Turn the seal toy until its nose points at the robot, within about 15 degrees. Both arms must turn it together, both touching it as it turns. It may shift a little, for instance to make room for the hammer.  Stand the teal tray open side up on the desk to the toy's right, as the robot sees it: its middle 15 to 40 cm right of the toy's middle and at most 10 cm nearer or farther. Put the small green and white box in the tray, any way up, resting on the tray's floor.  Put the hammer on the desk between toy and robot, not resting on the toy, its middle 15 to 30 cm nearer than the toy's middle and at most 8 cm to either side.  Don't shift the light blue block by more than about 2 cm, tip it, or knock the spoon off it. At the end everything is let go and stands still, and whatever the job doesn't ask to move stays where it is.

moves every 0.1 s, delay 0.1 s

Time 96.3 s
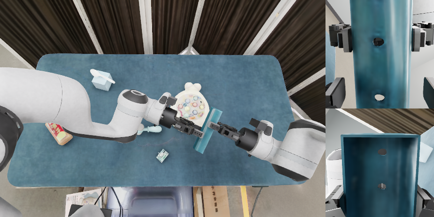C569 R546657294410502543522588542056e569554213 L538662287591501458481412456083e417573263

R526515509492500485490 L467506511506504508477
R518518515491500482490 L471508508510505512475
R514516516491500482490 L477508506511506514484
R515518515491501483490 L481510504512506515493
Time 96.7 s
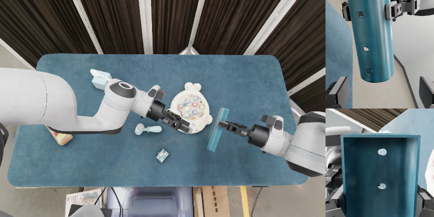C569 R557666299415532541546584530056e567553212 L524666292586523454492418444060e418566255

R515518515491500482490 L483510504512506515500
R515517515492500482490 L485510504512505515500
R515516515491500482490 L485511502512505515500
R515516513491501483490 L486511502512505515500
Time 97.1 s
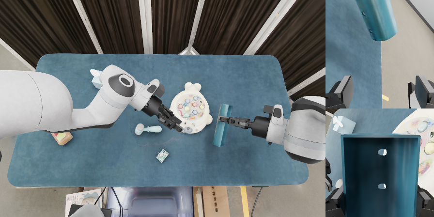C569 R563672305425555537564574521056e565552212 L519669294577545454502427431060e423560247

R515516514491500483490 L486511502511505515500
R515517514491500482490 L486510504511505515500
R516518515491500482490 L485510503512505515500
R516518515491501482490 L485510503512505516500
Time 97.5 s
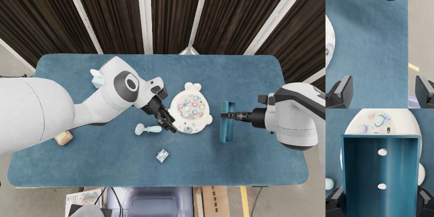C569 R572680311445579527583555511056e563553215 L512673296559570460511444418060e429555238

R516517514491501483490 L485509503512505516500
R516517514491501482490 L486509504512506515500
R517517515491500482490 L485509504512505515500
R517518515490500482490 L485510504512505515500
